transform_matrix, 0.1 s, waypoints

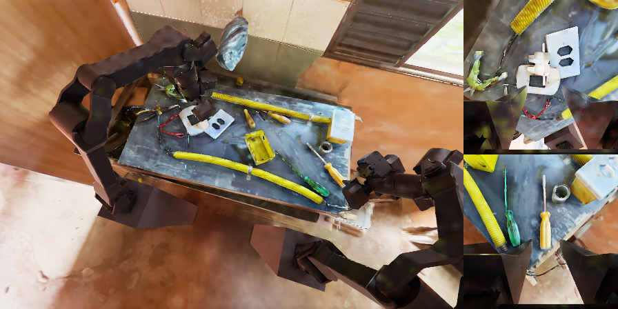R 263 -377 73, 26 30 -92, 77 -64 0, 46. L 354 163 93, 0 0 -100, -61 -79 0, 59. Camera 37 -59 645, 32 10 -94, 28 -96 0
right matrix: 0.588 0.767 0.256 0.263 0.704 -0.642 0.304 -0.377 0.397 0.002 -0.918 0.073; gripper: 0.046
left matrix: 0.789 -0.615 -0.002 0.354 -0.615 -0.789 0.002 0.163 -0.003 0.000 -1.000 0.093; gripper: 0.059

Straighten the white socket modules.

right matrix: 0.595 0.761 0.257 0.262 0.698 -0.648 0.304 -0.377 0.398 -0.001 -0.917 0.073
left matrix: 0.787 -0.617 -0.007 0.371 -0.617 -0.787 0.005 0.159 -0.009 0.000 -1.000 0.078; gripper: 0.063
